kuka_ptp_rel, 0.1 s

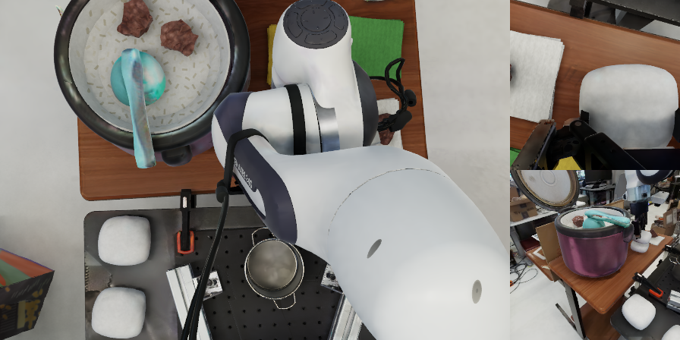R joints -29 21 23 -134 -19 141 -7, 458 -42 65, -21 -4 -98, -30 95 2, 71. Camera 328 50 1003, 7 -2 -100, 0 -100 2

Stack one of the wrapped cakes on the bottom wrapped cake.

PTP_REL {A1 0.03, A2 0.08, A3 -0.04, A4 0.01, A5 -0.04, A6 0.06, A7 0.03}
